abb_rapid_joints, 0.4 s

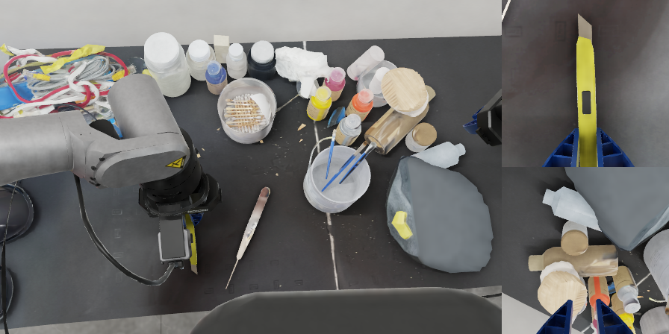R joints -43 -89 36 -113 88 -73 -96, 362 -303 205, 11 14 -98, -67 74 3, 17. L joints -72 48 -88 -98 -91 -67 21, 260 113 32, -28 -5 -96, -9 100 -3, 12. Camera 141 14 885, 23 -1 -97, -3 -100 0
T_ROB_R: MoveAbsJ [-43.5,-88.8,35.9,-112.9,87.8,-73.0,-95.5], vmax, fine, tool0;
T_ROB_R: g_MoveTo 16.7;
T_ROB_L: MoveAbsJ [-72.4,48.0,-88.4,-98.3,-91.1,-66.5,20.7], vmax, fine, tool0;
T_ROB_L: g_MoveTo 11.7;

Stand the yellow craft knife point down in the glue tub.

T_ROB_R: g_MoveTo 17.1;
T_ROB_L: MoveAbsJ [-77.3,52.4,-86.1,-114.1,-99.5,-63.4,19.0], vmax, fine, tool0;
T_ROB_L: g_MoveTo 0.0;
